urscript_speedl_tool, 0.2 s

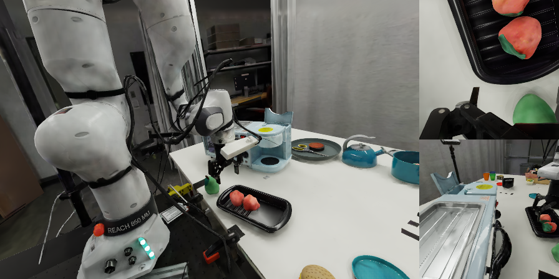R 9 382 589, -2 100 4, -85 1 -53, 88. Camera 466, -6 33 94, 99 17 0

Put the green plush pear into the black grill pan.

speedl(in_tool([-0.173, 0.061, -0.064, 0.00, 0.00, 1.09]), a=5)
rq_move(0)
